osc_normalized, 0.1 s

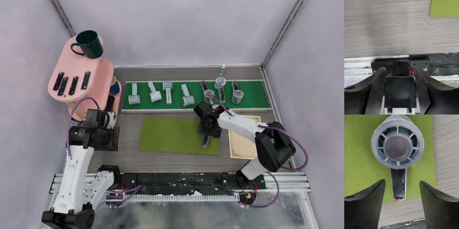R 230 -157 62, 31 -14 -94, -30 -95 4, 55. L 116 298 185, 34 -2 -94, -5 -100 0, 46. Camera -166 16 966, 49 2 -87, 0 -100 -2

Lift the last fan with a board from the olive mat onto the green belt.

[-0.005, -0.013, -0.038, -0.009, 0.009, -0.005, -0.27, 0.000, 0.000, 0.000, 0.000, 0.000, 0.000, -0.04]
